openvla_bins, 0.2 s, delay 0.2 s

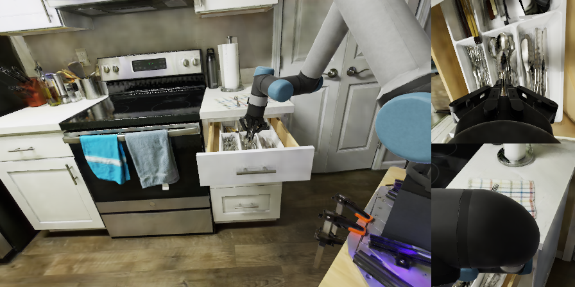R 160 -36 965, -12 87 48, 97 20 -12, 8. Camera 333, -8 -89 -45

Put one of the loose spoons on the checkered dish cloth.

128 128 128 128 128 128 0
